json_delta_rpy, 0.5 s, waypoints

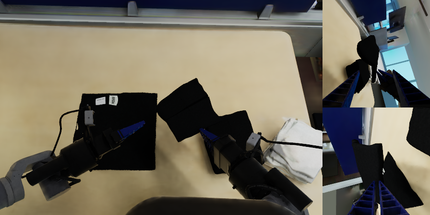R 376 -103 195, 80 47 -37, -32 -19 -93, 10. L 384 84 220, 58 -81 1, -23 -16 96, 71. Camera 137 14 889, 41 2 -91, 4 -100 0

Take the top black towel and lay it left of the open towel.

{"right": {"position": {"x": 14.0, "y": 33.1, "z": 4.2}, "rotation": {"roll": 0.0, "pitch": 0.2, "yaw": 2.9}, "grip": 0.00}, "left": {"position": {"x": 0.1, "y": 0.2, "z": -0.5}, "rotation": {"roll": 0.6, "pitch": -0.1, "yaw": 0.1}}}
